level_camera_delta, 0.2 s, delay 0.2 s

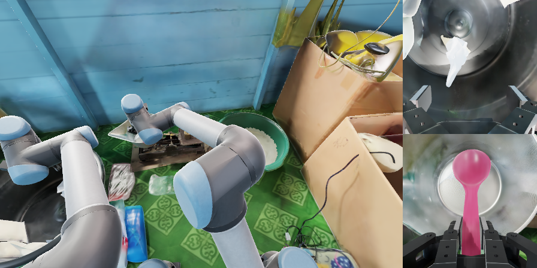R -286 698 622, -12 94 32, 96 3 27, 19. L -625 646 392, -32 94 13, -95 -33 1, 85. Camera 1008, 1 75 66, 100 -1 0

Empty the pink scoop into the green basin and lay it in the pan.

R499514497500500500481 L500500500500500500501
